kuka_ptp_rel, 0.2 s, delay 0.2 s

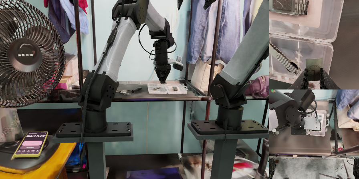R joints 26 64 101 -85 17 18, 222 -134 374, 69 2 -72, 2 -100 0, 94. L joints -34 127 106 -57 0 55, 400 -74 65, 18 -11 -98, -98 -3 -18, 16. Camera -471 102 251, 97 -4 -25, -4 -100 0

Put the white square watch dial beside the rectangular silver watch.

L: PTP_REL {A1 -0.66, A2 1.25, A3 1.41, A4 -0.11, A5 -0.11, A6 0.05}
L: GRIP(12.5)
